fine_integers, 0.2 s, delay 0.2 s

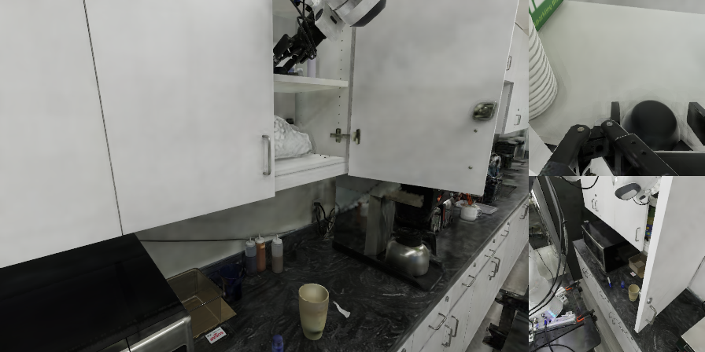R 761 -21 826, 83 16 -53, 19 -98 1, 66. Camera 147 513 685, 77 -59 -23, -61 -79 -2
76067,-2113,82609,-26574,-2675,-14802,6587

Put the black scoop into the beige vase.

75800,-2578,84781,-26518,-2710,-14768,6783
